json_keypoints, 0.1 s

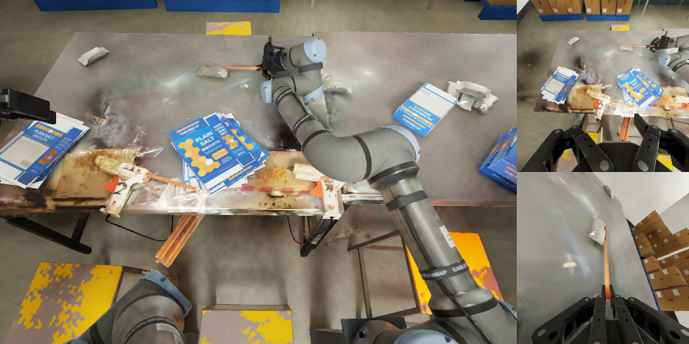R 1014 -40 40, 53 59 -61, 79 -7 61, 11. L 380 372 421, 49 0 -87, 1 -100 0, 88. Camera 77 -4 744, 51 -2 -86, -2 -100 1
{"right": {"points": [951.0, -111.2, 113.7, 1001.8, -38.9, 30.9, 1026.3, -41.2, 49.9]}, "left": {"points": [321.6, 371.9, 525.5, 380.1, 318.0, 420.7, 379.5, 425.6, 420.4]}}

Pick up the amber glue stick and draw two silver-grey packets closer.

{"right": {"points": [940.9, -116.0, 113.9, 983.5, -36.0, 34.7, 999.6, -34.8, 47.1]}}
